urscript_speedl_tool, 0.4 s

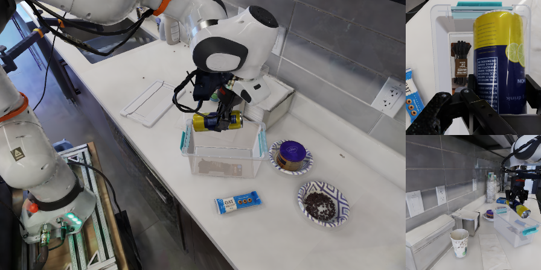R 48 557 540, -21 97 11, 10 -9 99, 58. Camera 758, 0 75 66, 100 0 0

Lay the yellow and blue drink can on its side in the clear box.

speedl(in_tool([-0.089, -0.004, 0.053, 0.00, 0.00, 0.00]), a=5)
rq_move(202)
